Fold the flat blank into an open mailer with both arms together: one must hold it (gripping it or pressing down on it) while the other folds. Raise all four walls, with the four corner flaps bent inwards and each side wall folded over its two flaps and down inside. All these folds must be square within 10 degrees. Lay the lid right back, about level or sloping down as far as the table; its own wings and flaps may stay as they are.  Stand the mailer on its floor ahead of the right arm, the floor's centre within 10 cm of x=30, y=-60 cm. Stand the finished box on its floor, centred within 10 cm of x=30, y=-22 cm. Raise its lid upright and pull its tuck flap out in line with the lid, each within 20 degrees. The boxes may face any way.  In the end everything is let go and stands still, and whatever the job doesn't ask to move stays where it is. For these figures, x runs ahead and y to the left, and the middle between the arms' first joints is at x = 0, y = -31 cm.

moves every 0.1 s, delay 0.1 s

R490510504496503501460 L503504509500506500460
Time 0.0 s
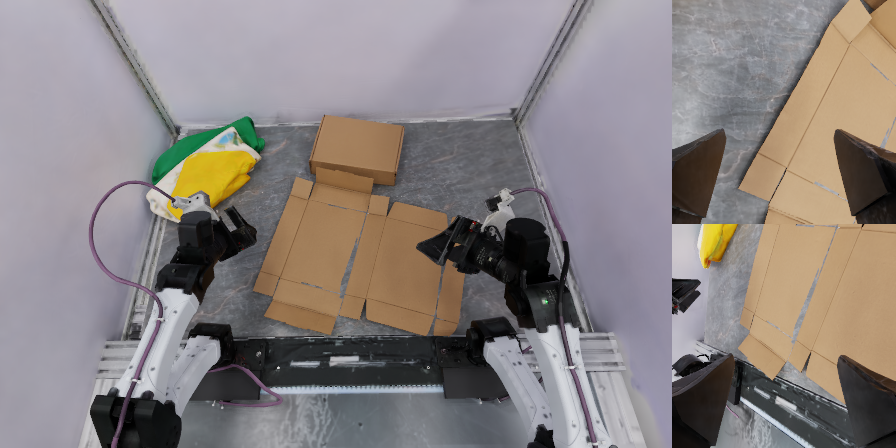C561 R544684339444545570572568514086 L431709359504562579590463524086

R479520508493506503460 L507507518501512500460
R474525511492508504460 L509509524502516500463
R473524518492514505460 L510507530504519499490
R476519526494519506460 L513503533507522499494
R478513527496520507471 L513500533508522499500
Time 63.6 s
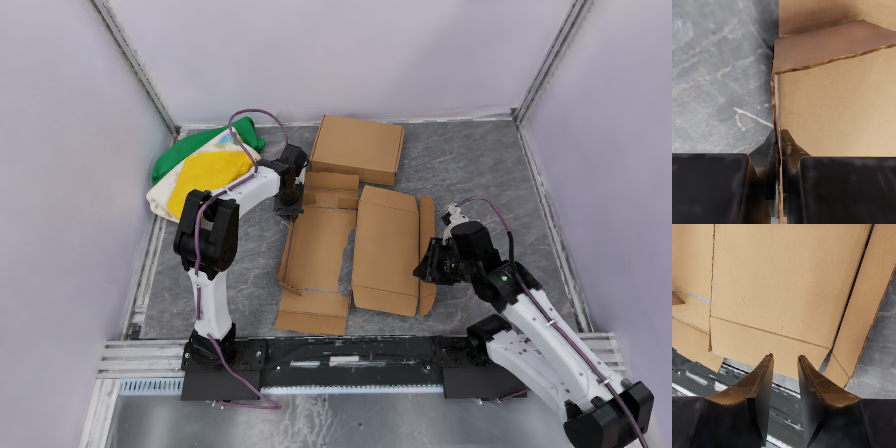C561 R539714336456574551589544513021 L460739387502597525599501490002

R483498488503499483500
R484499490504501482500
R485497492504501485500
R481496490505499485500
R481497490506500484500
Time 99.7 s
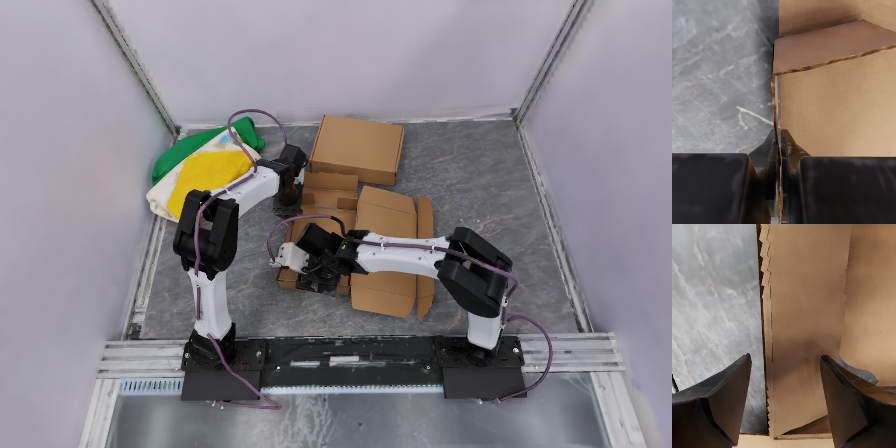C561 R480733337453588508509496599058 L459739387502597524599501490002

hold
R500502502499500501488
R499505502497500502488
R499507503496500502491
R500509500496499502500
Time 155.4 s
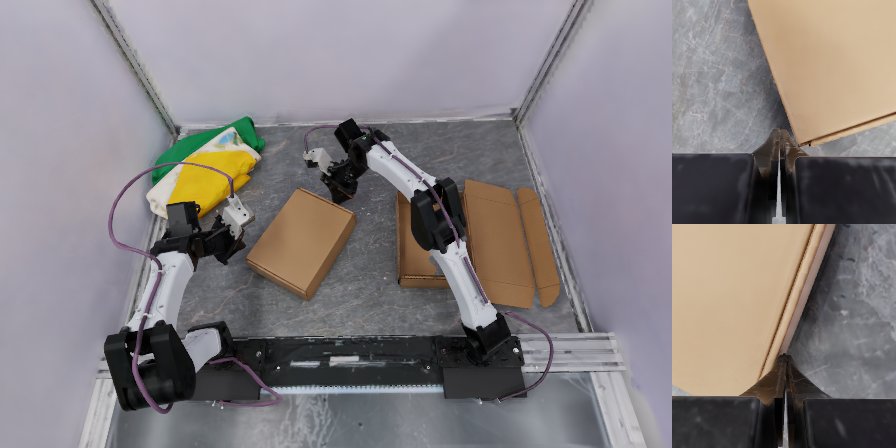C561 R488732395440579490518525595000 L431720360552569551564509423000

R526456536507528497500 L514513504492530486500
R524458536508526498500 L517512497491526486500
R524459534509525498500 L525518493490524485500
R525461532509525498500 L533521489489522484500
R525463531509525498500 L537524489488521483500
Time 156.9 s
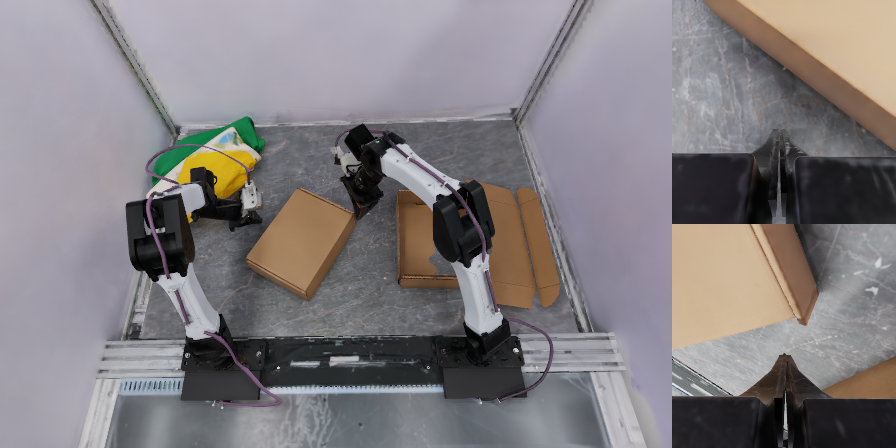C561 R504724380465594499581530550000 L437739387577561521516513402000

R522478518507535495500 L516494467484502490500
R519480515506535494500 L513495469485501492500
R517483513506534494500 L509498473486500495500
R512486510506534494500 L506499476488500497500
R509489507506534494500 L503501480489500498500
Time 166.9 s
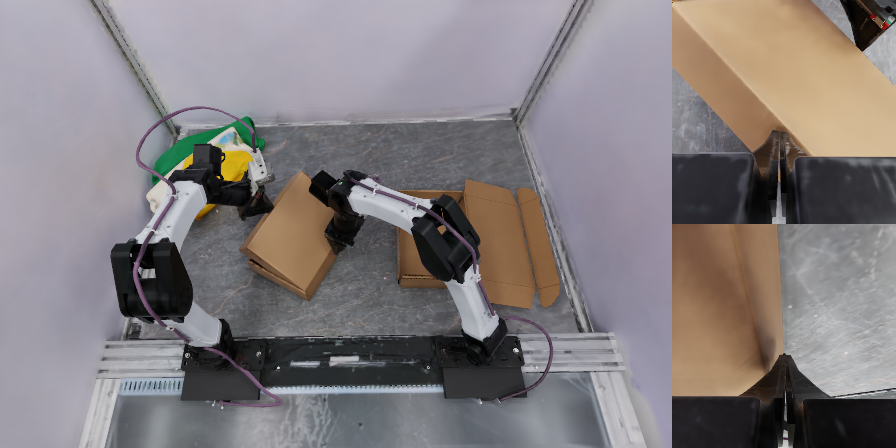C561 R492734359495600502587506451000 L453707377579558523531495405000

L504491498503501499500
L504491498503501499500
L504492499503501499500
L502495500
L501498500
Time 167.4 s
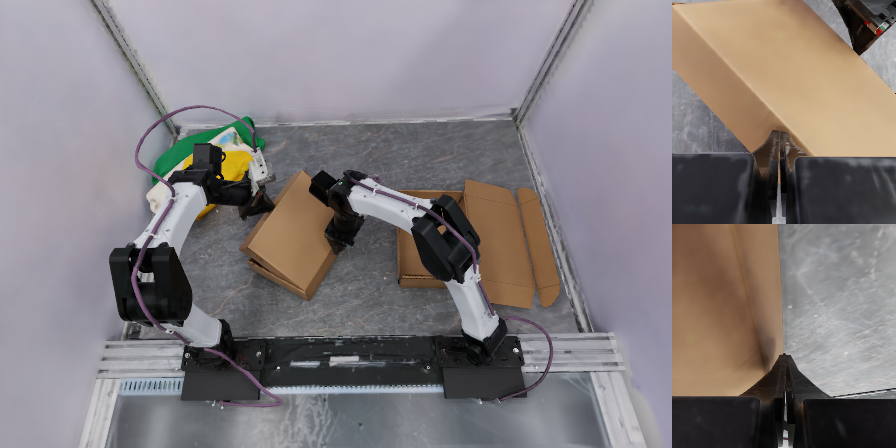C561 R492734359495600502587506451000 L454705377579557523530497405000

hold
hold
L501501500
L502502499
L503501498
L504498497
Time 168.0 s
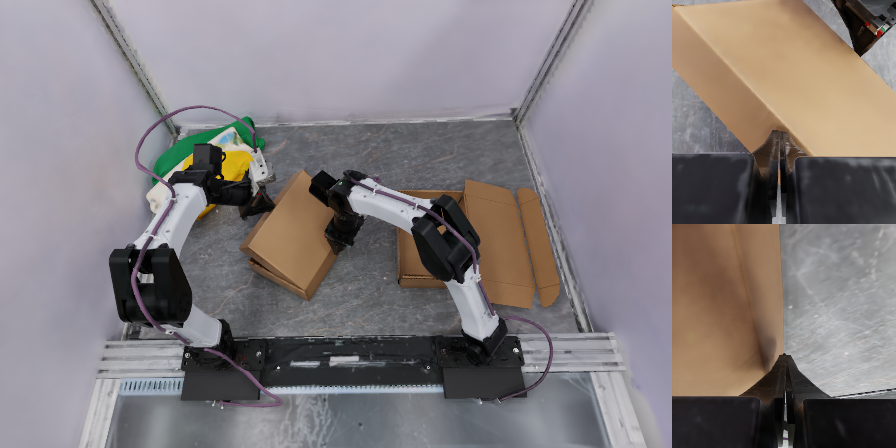C561 R492735359495600502587506451000 L454705377579557524530498405000

L506496496
L507494496499499499500
L508492495
L509491494
L509492494498499500500
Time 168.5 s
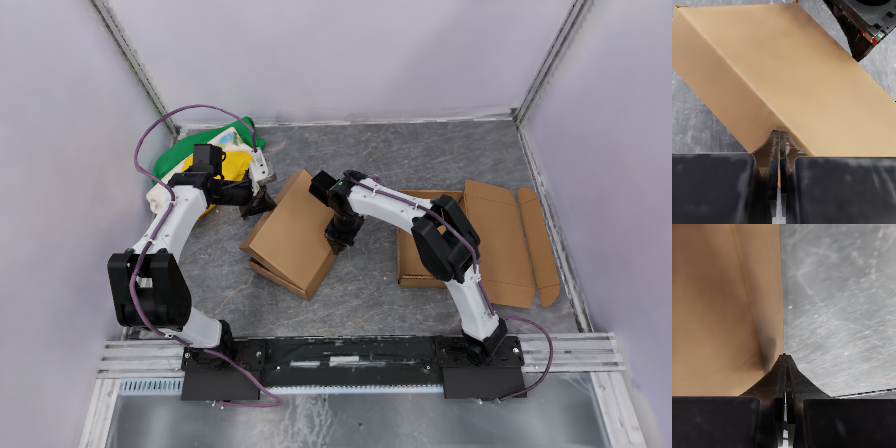C561 R492735359495600502587506451000 L455703376579555526531499405000

L509493494
L509493494497498501500
L509493494497498501500
L507496495497498501500
L505499497497499501500
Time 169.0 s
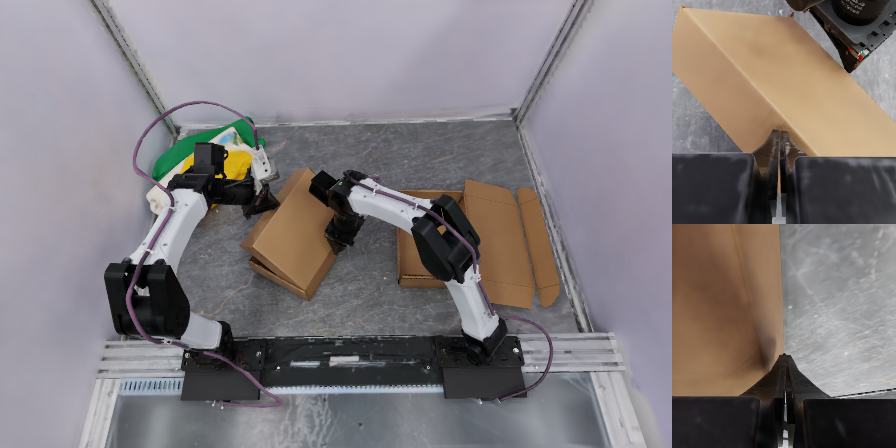C561 R492735359495600502587506451000 L458698375579554527532500405000

L503503498497499502500
L501505499497499502500
L501505499497499502500
L501505499497499502500
L501505499497499502500
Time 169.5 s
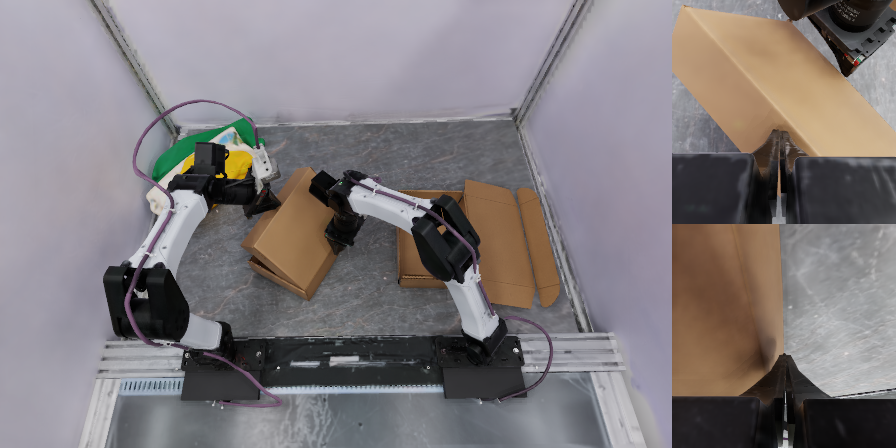C561 R492735359495600502587506451000 L458698374579554528533499406000

L501504499
L502503498
L502503498
L502503498
L502503498
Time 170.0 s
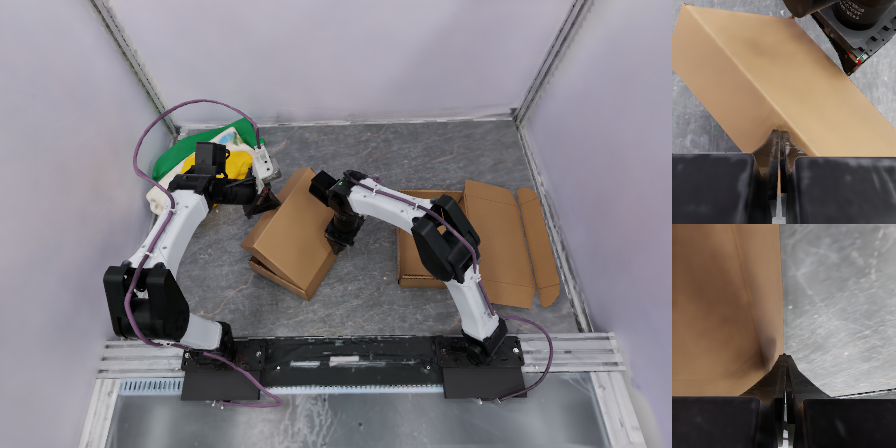C561 R492735359495600502587506451000 L458698375578555528534499406000

L502503498
L501502498
L501501499
R511496498
R522492496
R532487504502498505500
R538480512503496508500
R540479525505493512500 L495500504
R538482531505491514500 L495497507
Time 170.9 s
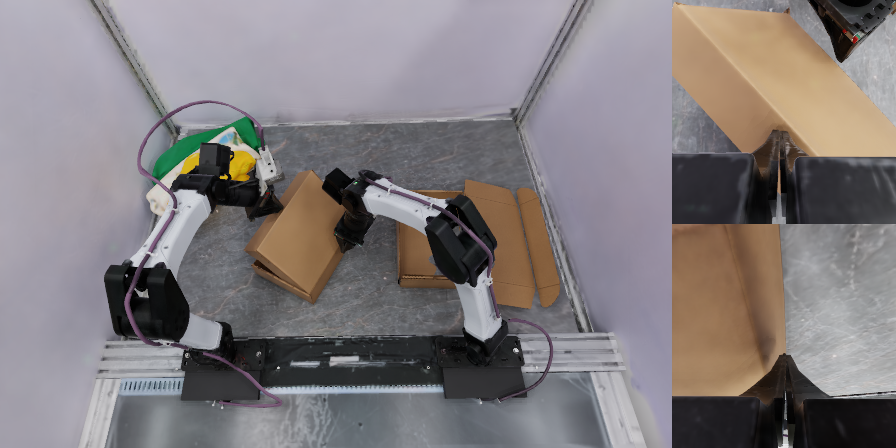C561 R498732362487599506586514451000 L460699372579557524533495406000

R530489525504489512500 L496495508503499500500
R528492523503487513500 L497494507504500500500
R526491522504486514500 L497495506504500500500
R524489519503487514500 L497497505503500500500
R526487522504487515500 L497499504
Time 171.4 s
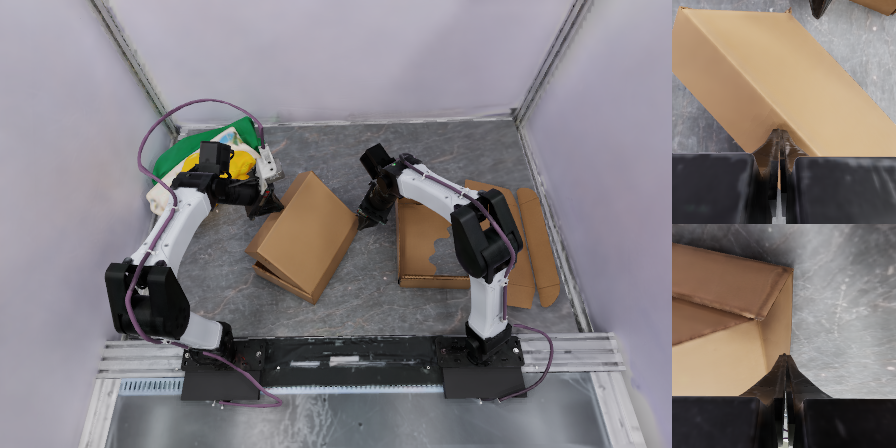C561 R508728376468594512584534458000 L460699373579557524533495406000

R526485523505487516500 L498499503
R522486520505487515500 L500499502
R517487525506486517500
R510487531506485520500
R503492524504487516500
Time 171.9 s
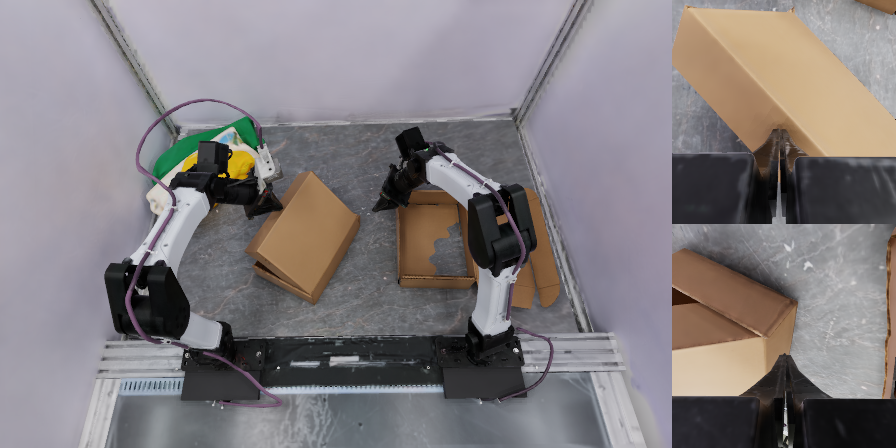C561 R518723388450585517579553469000 L459698373579557525533496406000

R489500521502488515500
R476505514501489513500
R464503518501489514500
R458503520502489514500
R455503519502490515500
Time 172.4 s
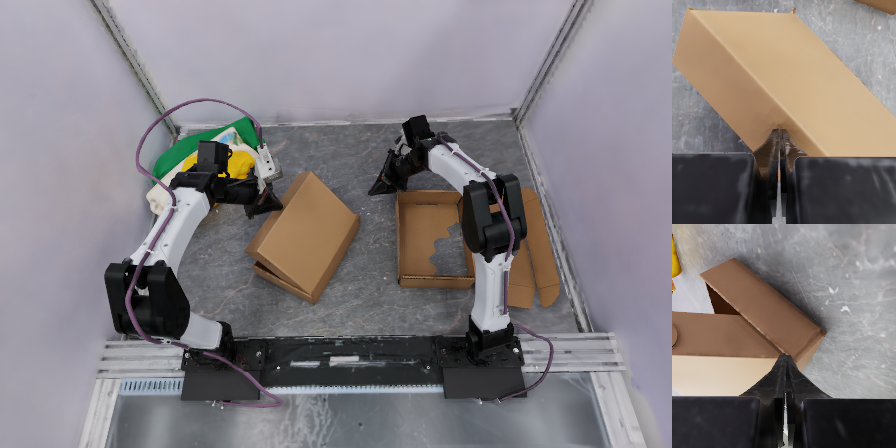C561 R513722400434574517571568480000 L459698374579556525533497406000

R454504518502491515500
R466503511500493512500
R466504505498495508500
R466504499497497506500
R461504495497498504500
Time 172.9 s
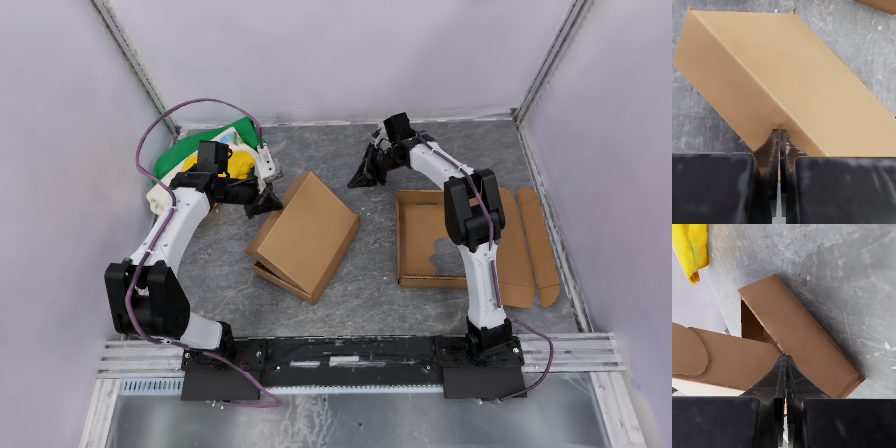C561 R499723406424563515562577490000 L459698374579556525533497406000

R458507490496498503500
R461509489495499501500
R468510493496500500500
R476511497496501499500
R486511500497502498500
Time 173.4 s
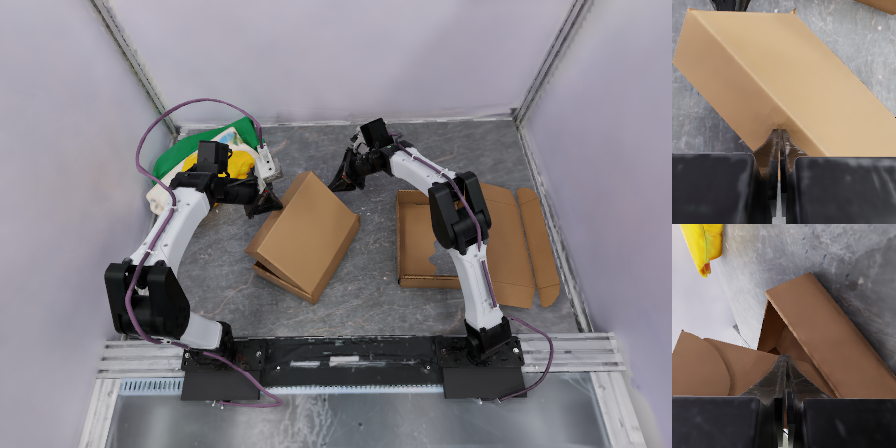C561 R484722402421560512559580492000 L459698374579556525533497406000

R494511502497502498500
R499511502497502498500
R501516501497501498500
R501520500496501497500
R502524499496501497500
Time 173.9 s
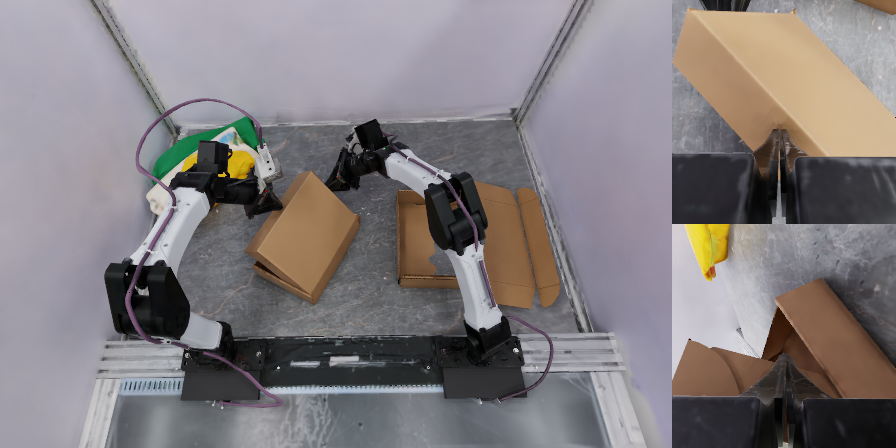C561 R481722403420559514558581493000 L459698374579556525533497406000

R502524498495501497500
R502526497495501497500
R503528496495501496500
R504530495494500496500
R504533494494500496500
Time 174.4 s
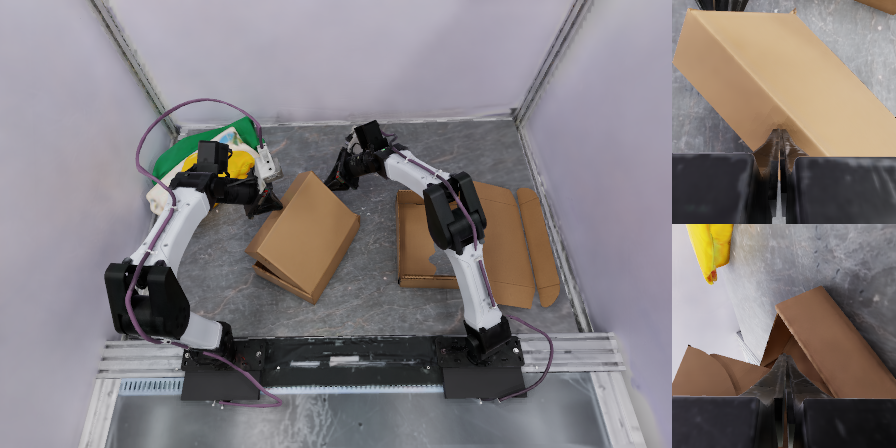C561 R480723404420558515558582494000 L459698374579556525533497406000

R504530494494500496500
R504526494494500496500
R504522494494500496500
R504521494494500496500
R504521494494500496500
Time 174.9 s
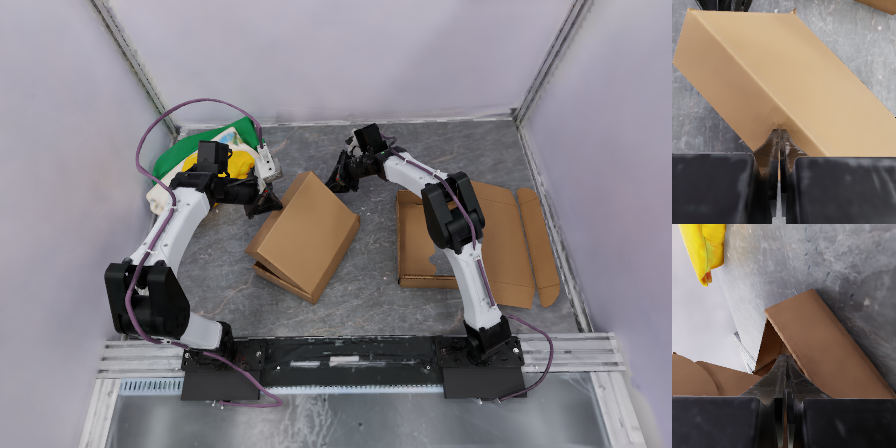C561 R480726404420558515558581493000 L459698374579556525533497406000

R504521494494500496500
R504519494495500496500
R503513495496500497500
R502505496
R501501497
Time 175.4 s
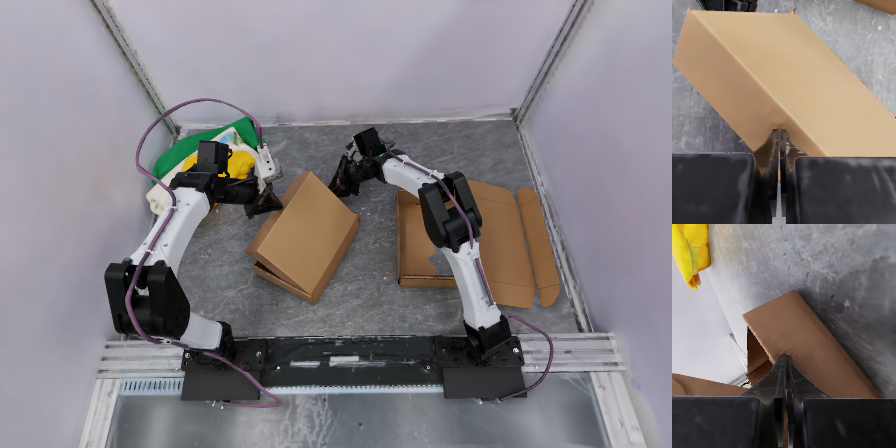C561 R481731403422561512560579489000 L459698374579556525533497405000

hold
hold
hold
hold
R499488500501497500500
R498476501501495500500
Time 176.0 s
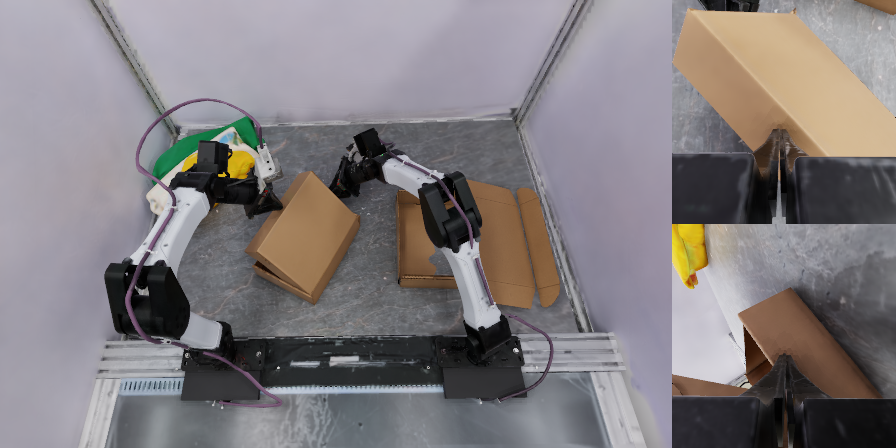C561 R482732402422562512561578488000 L459698374579556525533497405000

R492474496501495501500
R486476493502496502500
R486487488501497502500
R489489489500497502500
R494488495
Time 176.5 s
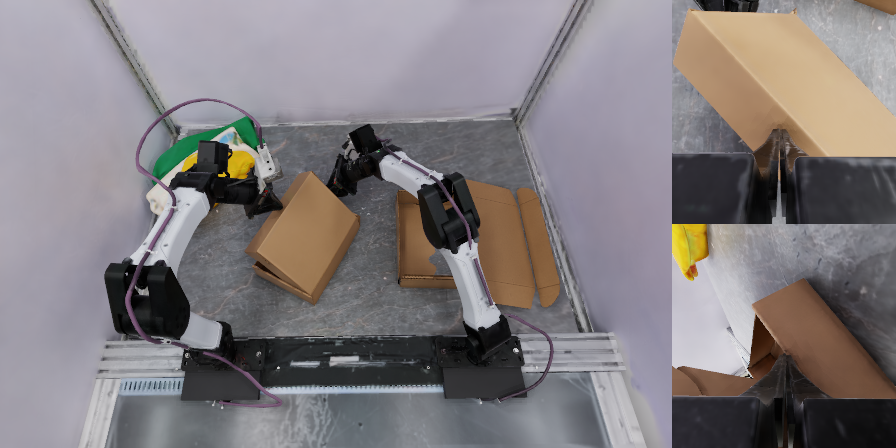C561 R479729400423563508562578491000 L459698374579556525533497405000

R498489501
R499493502
R499495502
R499498502502500502500
R499500502
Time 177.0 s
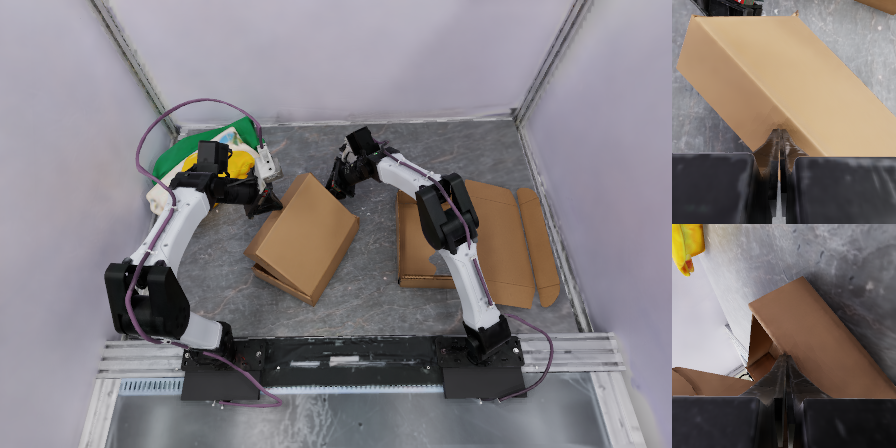C561 R478729399423563507562578491000 L459698374579556525533497405000

R500502502
R500506502
R501507502
R501507502
R502507502
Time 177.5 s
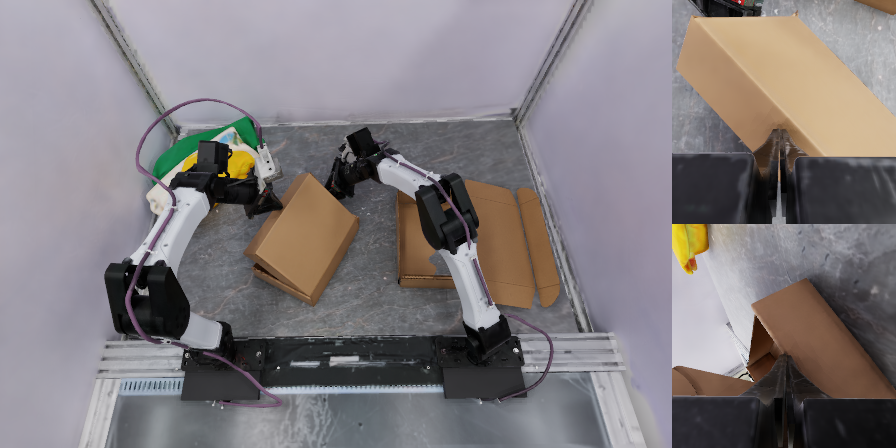C561 R478729399421561508561579493000 L459698374579556525533497405000

R502507502
R502507502
R502507502
R502507501
R502507501
R502506501
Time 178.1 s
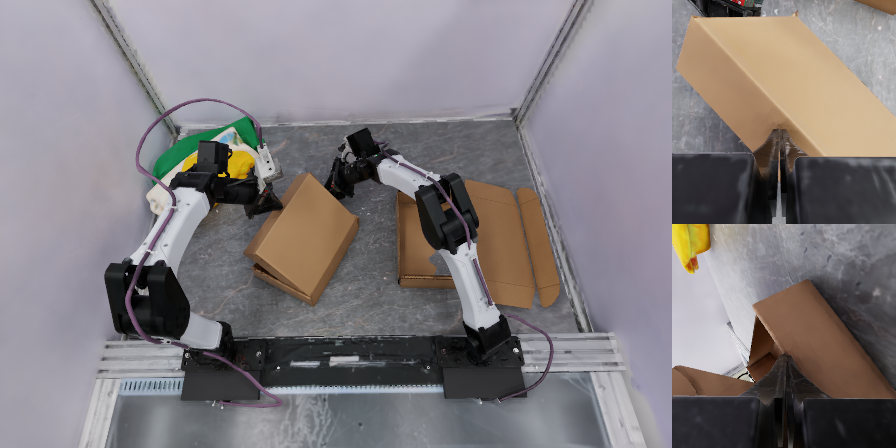C561 R477729399421560508560580493000 L459698374579556525533497405000

R503506500
R503506500
R503506500
R503506500
R502506500
R502506500
R502506500
R503506500
R503506500 L493507502501501498500
R502506500 L486514504501503495500
R502505500 L480521506502505493500
R502505500 L477528506501506492500
R502506500 L479531502501507492500
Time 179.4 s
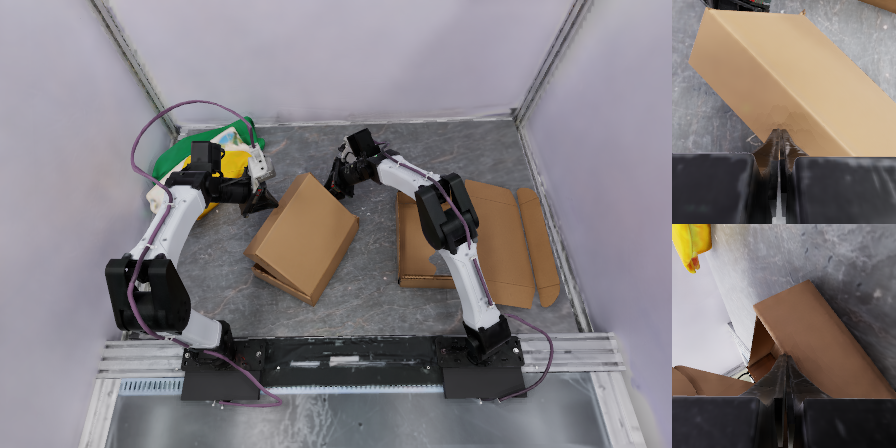C561 R477729399420560508559580493000 L455700377581553526532498405000

R502505500 L481529498501509491500
R502505500 L482529498501508492500
R502505500 L483530498501507493500
R502505500 L484530500501505495500
R502505500 L485528502502504496500
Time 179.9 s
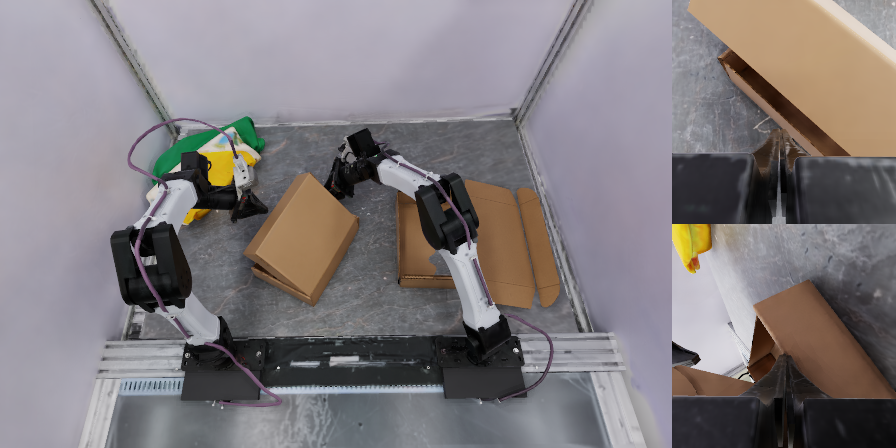C561 R477729399420560508559580493000 L447712379586547521526496403000

R502505500 L497524497502502497500
R502505500 L509520491501502497500
R502505500 L520517485
R502505500 L523514484
R502505500 L520505489
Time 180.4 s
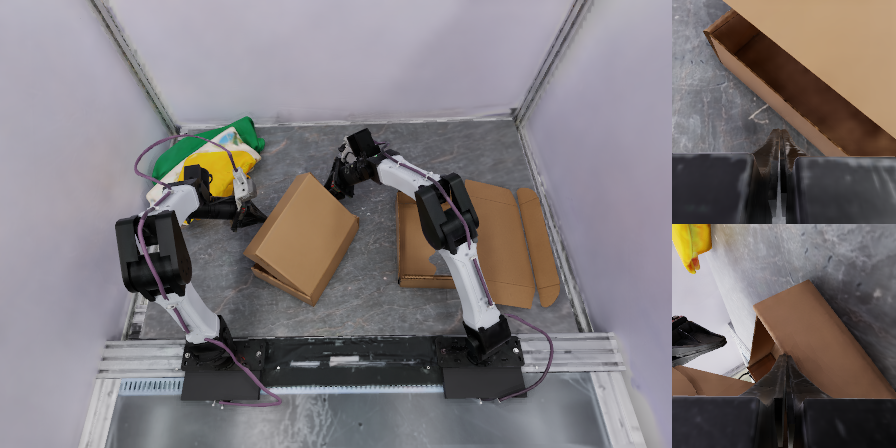C561 R477729399420560508559580493000 L446723377587545519524495403000

R502505500 L512496495503499499500
R502505500 L508482498503497499500
R502505500 L510473494502496499500
R502505500 L514466489500495500500
R502505500 L516463487499494502500
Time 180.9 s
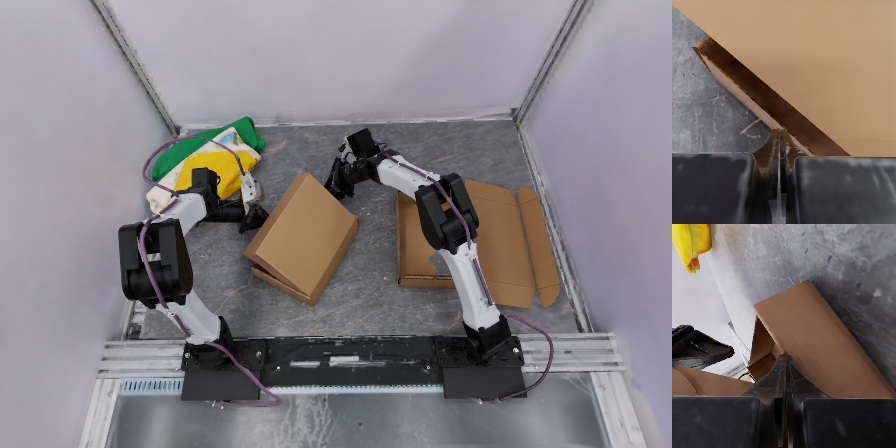C561 R477729399420560508559580493000 L451720376587544521525498403000

R502505500 L515466487497492504500
R502505500 L513471487495489506500
R502505500 L513475487494488507500
R502505500 L514476487493487508500
R502505500 L515478487493487509500
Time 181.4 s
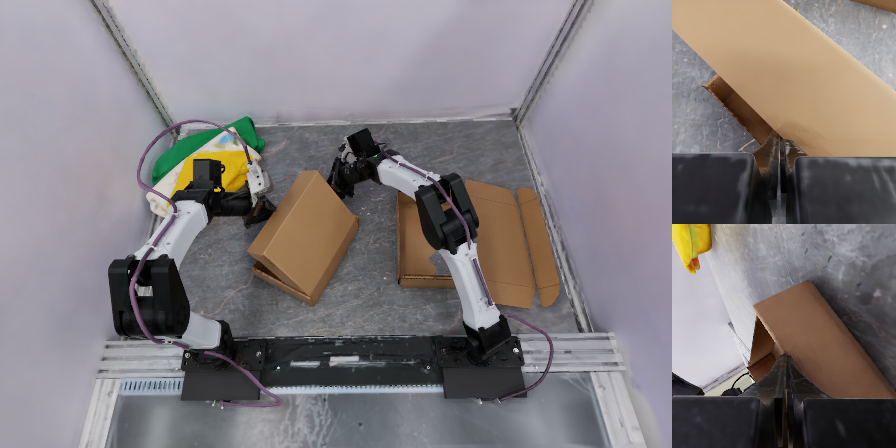C561 R477729399420560508559580493000 L458705373584547527531500405000

R502505500 L516478488493486509500
R502505500 L516476489494486510500
R502505500 L516474489494485510500
R502505500 L516476489495484510500
R502505500 L516478489495484510500
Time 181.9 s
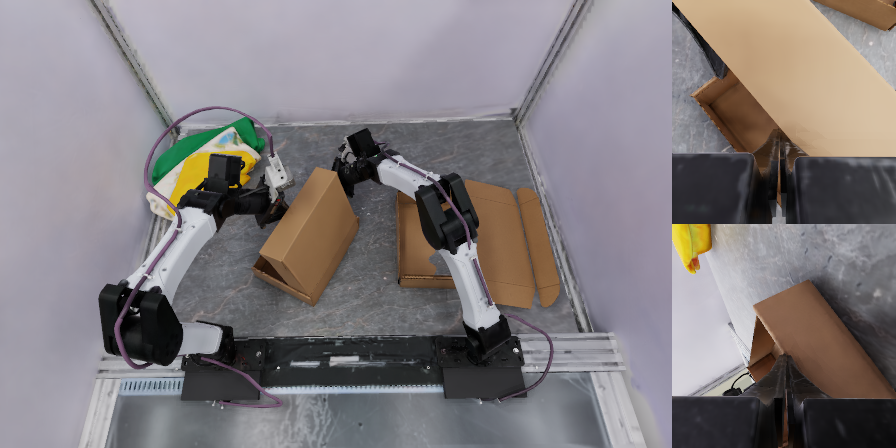C561 R477729399420560508559580493000 L467697368577556531538498408000

R502505500 L511483491496485508500
R502505500 L505487495497486507500
R502505500 L500491498498487505500
R502505500 L498491499499489505500
R502505500 L500490499500491504500
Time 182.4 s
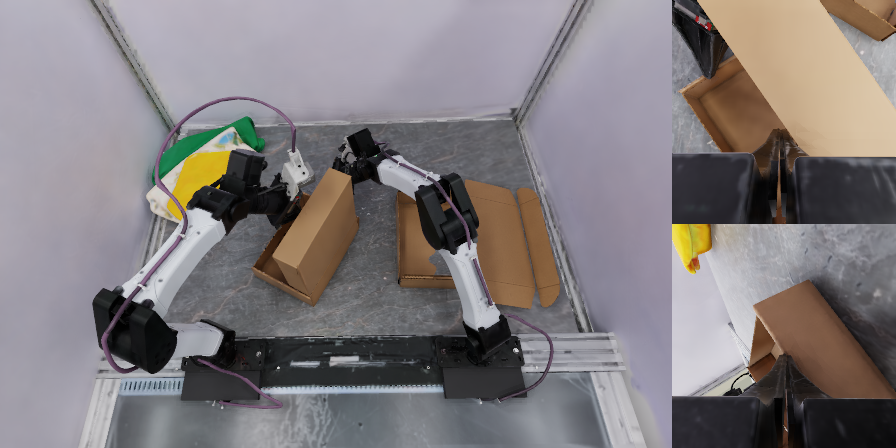C561 R477729399420560508559580493000 L473693364569564534547496412000

R502505500 L501489499501492503500
R502505500 L502489499501493503500
R502505500 L500491500502494502500
R502505500 L498492502502495502500
R502505500 L497494503502495501500
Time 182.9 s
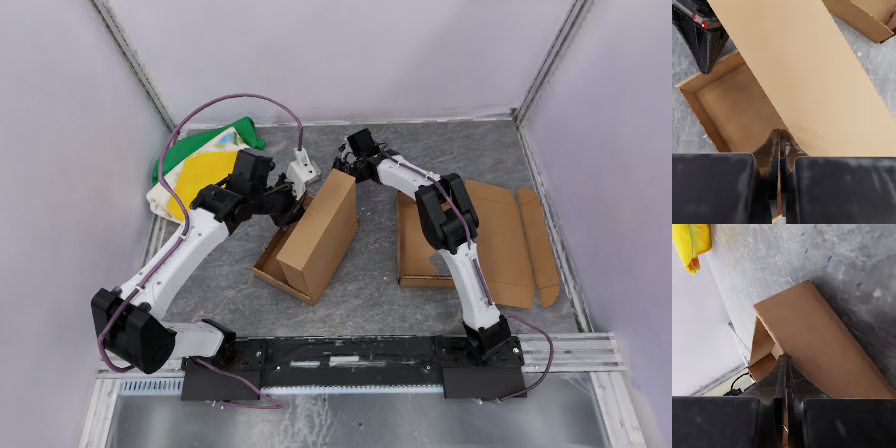C561 R477729399420560508559580493000 L475691363565567535551496414000

R502505500 L496494503503495501500
R502505500 L497494504503496501500
R502505500 L497494504503496501500
R502505500 L497493503503497500500
R502505500 L498493502503498500500
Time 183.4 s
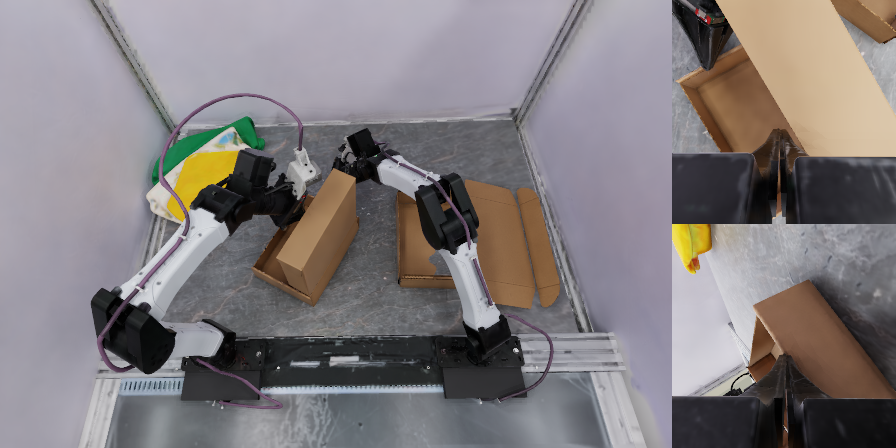C561 R477729399420560508559580493000 L475691363563568537553496415000

R502505500 L499494502
R502505500 L500495501
R502505500 L501498501
R502505500
R502505500
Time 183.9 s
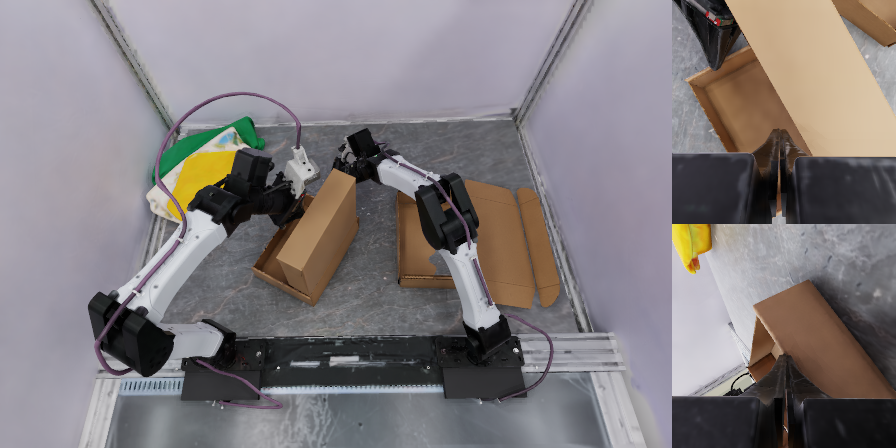C561 R477729399420560508559580493000 L474689363563567540555499416000

R502505500 L490499506500500499500
R502505500 L479498512499500498500
R502505500 L478497511494498492500
R502505500 L481498507489496487500
R502505500 L491502499484497483500
R502505500 L497504493480497480500
R502505500 L497505492478496478500
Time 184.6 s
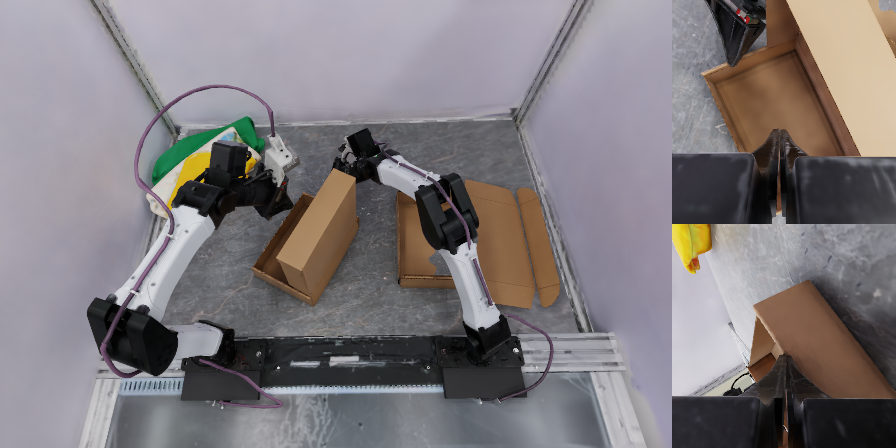C561 R477729399420560508559580493000 L467686368567562542560489421000

R502505500 L496507493477495477500
R502505500 L497510493476494476500
R502505500 L497511493476494476500
R502505500 L498509493476495475500
R502505500 L498506494477495475500
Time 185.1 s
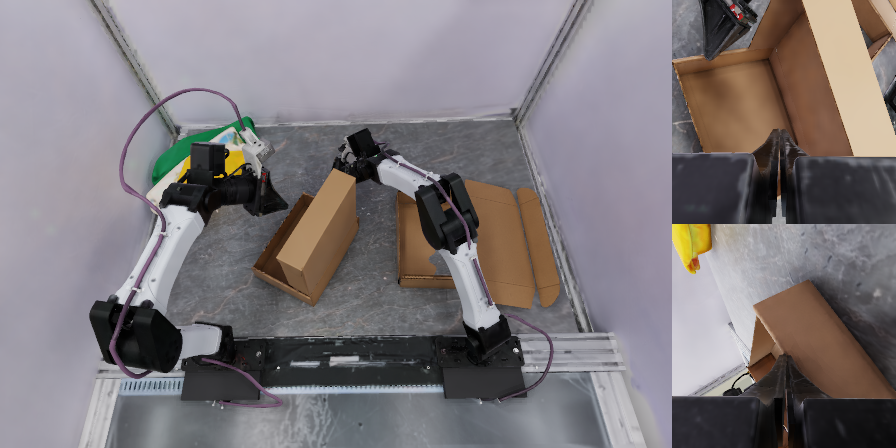C561 R477729399420560508559580493000 L464685367577552538561458433000

R502505500 L499505494478495475500
R502505500 L500505493477494475500
R502505500 L500504493478494475500
R502505500 L500501493479494474500
R502505500 L500497492480494474500
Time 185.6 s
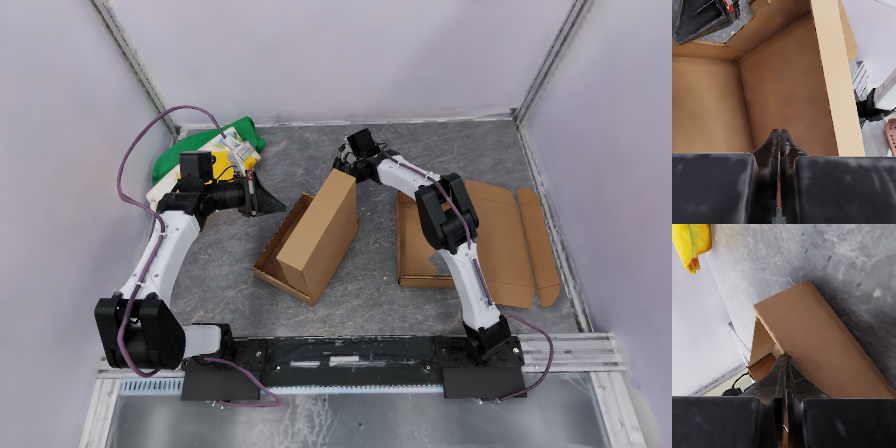C561 R477729399420560508559580493000 L463686366584539537553429453000

R502505500 L500494490481494474500
R502505500 L502492489482494475500
R502505500 L502492489482493475500
R502505500 L503492490482493476500
R502505500 L503492491482493476500
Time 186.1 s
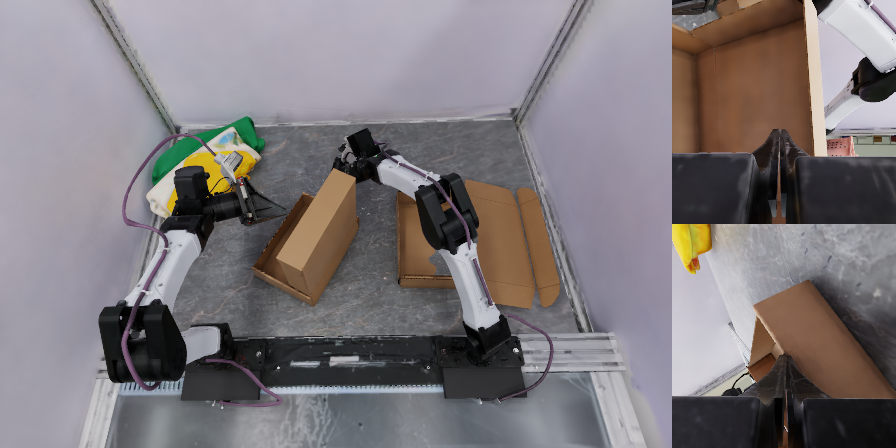C561 R477729399420560508559580493000 L464686363589523540535409476000

R502505500 L501493494487495482500
R502504500 L501494494487495482500
R502505500 L501494493487494482500
R502505500 L501499493489495485500
R502505500 L500500496492497490500
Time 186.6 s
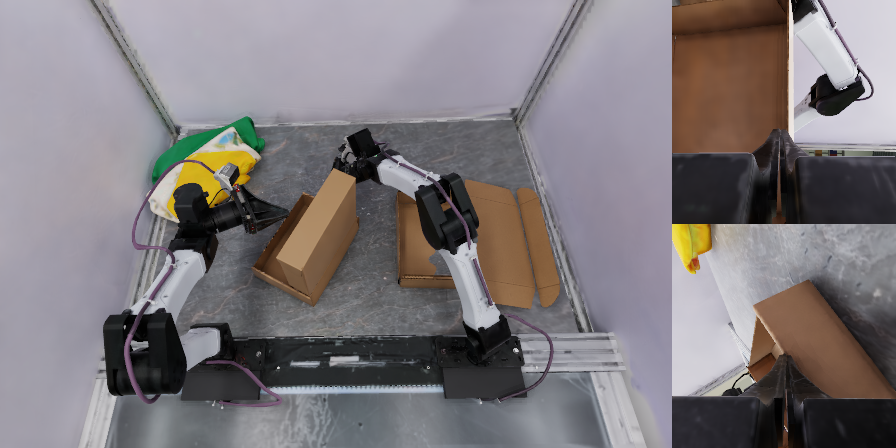C561 R477729399420560508559580493000 L465683361589510545514401494000

R502505500 L499499500497498495500
R502505500 L498503501498498498500
R502505500 L498507501
R502505500 L498509500
R502504500 L498509500
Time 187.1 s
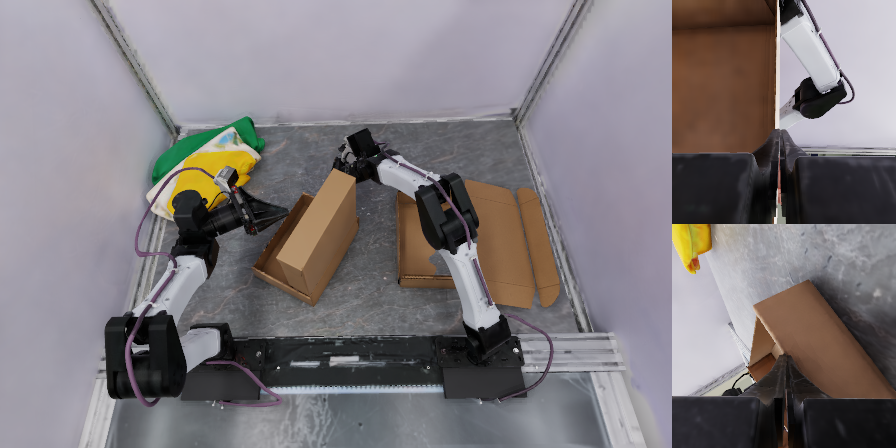C561 R477729399420560508559580493000 L465681360588506546508400498000

R502505500 L499507499
R502505500 L499504500
R502505500 L500502500
R502505500
R502505500
R502505500
R502505500
R502505500 L506501503500500500540
R502505500 L512502506500500500540
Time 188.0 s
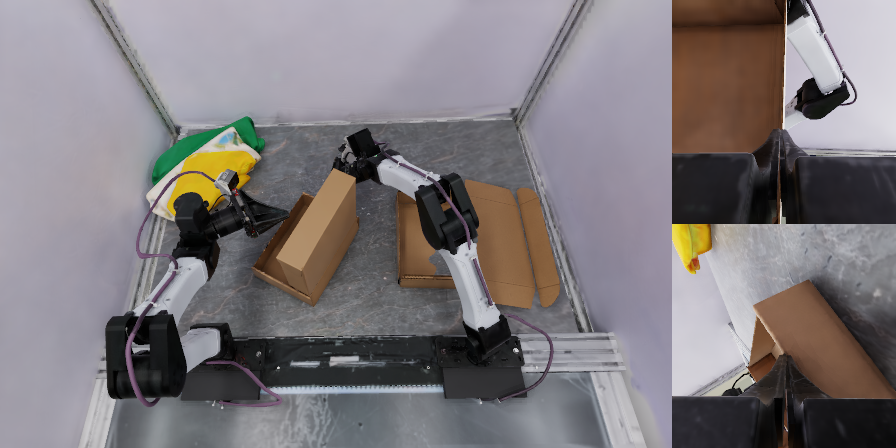C561 R477729399420560508559580493000 L465683360588507547508400499003

R502504500 L518502508500500500540
R502505500 L522502509499500499510
R502505500 L524501507499500499506
R502505500 L523499506
R502505500 L521498504
